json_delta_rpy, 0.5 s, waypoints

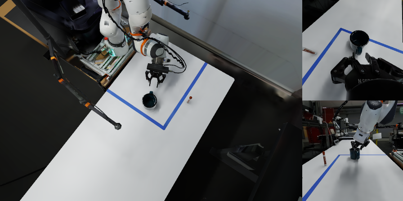R 396 -122 118, 24 -61 -75, -92 -39 3, 48. Camera 646 -521 1310, -16 24 -96, 82 57 0

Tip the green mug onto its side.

{"arm": {"position": {"x": -12.8, "y": 5.9, "z": -13.9}, "rotation": {"roll": -2.8, "pitch": -3.0, "yaw": 0.9}}}
